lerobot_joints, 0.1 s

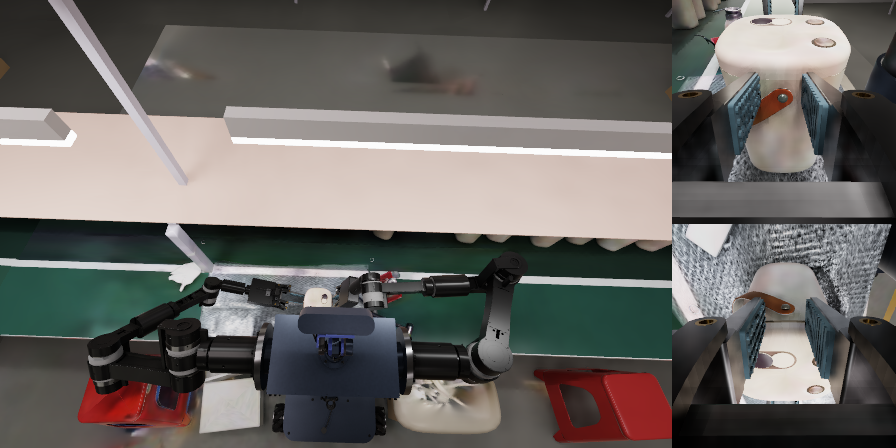R joints -7 68 -117 -100 -74 10, 238 -4 179, 2 30 -95, -100 7 0, 28. L joints 47 8 -107 20 -55 -53, 249 140 157, -7 -94 -33, -100 7 0, 29. Camera -90 9 1422, 48 0 -88, 3 -100 2
{"right_j1.pos": -6.8, "right_j2.pos": 68.2, "right_j3.pos": -116.9, "right_j4.pos": -99.8, "right_j5.pos": -73.6, "right_j6.pos": 9.6, "right_grip.pos": 34, "left_j1.pos": 46.5, "left_j2.pos": 8.0, "left_j3.pos": -107.0, "left_j4.pos": 19.6, "left_j5.pos": -55.1, "left_j6.pos": -52.6, "left_grip.pos": 34}

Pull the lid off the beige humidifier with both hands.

{"right_j1.pos": -6.7, "right_j2.pos": 67.6, "right_j3.pos": -117.5, "right_j4.pos": -99.9, "right_j5.pos": -72.9, "right_j6.pos": 9.8, "right_grip.pos": 35, "left_j1.pos": 46.6, "left_j2.pos": 8.2, "left_j3.pos": -106.7, "left_j4.pos": 19.1, "left_j5.pos": -55.6, "left_j6.pos": -52.4, "left_grip.pos": 35}
